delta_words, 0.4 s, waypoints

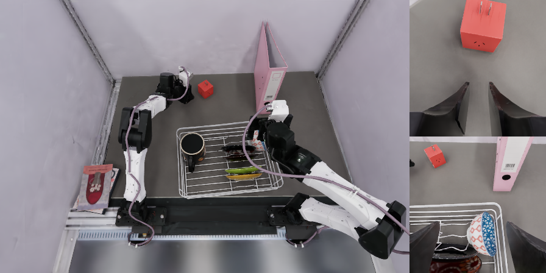R 188 703 443, -7 27 96, 100 4 7, 88. L -101 895 735, 63 49 61, 73 -8 -68, 26. Camera 964, -3 88 48, 100 3 0

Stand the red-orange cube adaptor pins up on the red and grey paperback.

R right 0 L right 27 up 32 away 36 tipaway 12 cw 8 tipright 6 open 1
